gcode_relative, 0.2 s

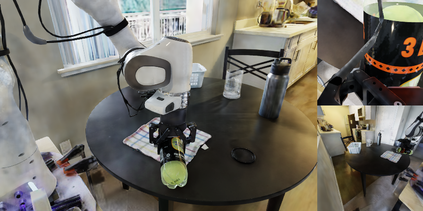R 369 -223 78, -8 -2 -100, 78 -62 -5, 76. Camera 13 -577 505, 59 67 -46, 74 -67 -3

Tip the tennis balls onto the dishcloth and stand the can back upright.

G91 G1 X-6.1 Y-10.2 Z-6.8 A-2.5 B1.1 C-0.6 S35.4
